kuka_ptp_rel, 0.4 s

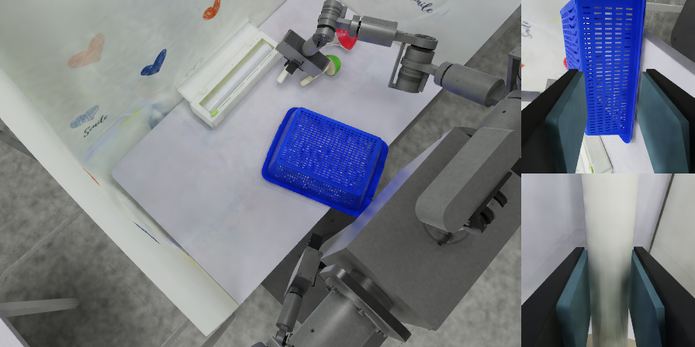R joints 149 -84 38 42 -146 69 -73, 556 -303 48, 35 -2 -94, 92 22 34, 18. L joints 112 64 -26 -120 2 23 97, 113 90 129, 31 -85 -42, -15 39 -91, 28. Camera 142 271 1234, 18 -19 -96, -72 -69 0

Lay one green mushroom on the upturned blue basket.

R: PTP_REL {A1 -1.43, A2 -0.75, A3 -1.91, A4 23.13, A5 -3.42, A6 17.58, A7 17.67}
R: GRIP(4.9)
L: GRIP(28.3)
